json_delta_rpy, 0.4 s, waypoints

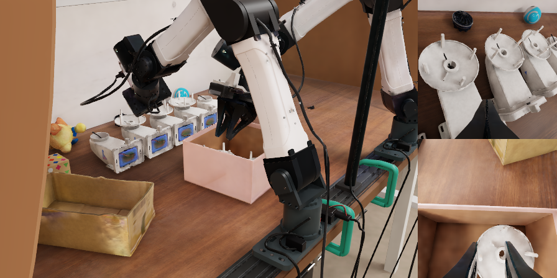R 258 138 121, -5 71 -70, 99 12 5, 24. L 511 136 129, 61 -52 -60, -39 -85 35, 0. Camera -289 807 480, 61 -69 -40, -75 -66 -1

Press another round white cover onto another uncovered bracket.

{"right": {"position": {"x": -8.9, "y": -4.8, "z": -39.1}, "rotation": {"roll": -2.4, "pitch": 2.7, "yaw": 0.6}}, "left": {"position": {"x": -0.1, "y": -0.3, "z": 0.1}, "rotation": {"roll": -0.1, "pitch": 0.0, "yaw": -0.1}}}
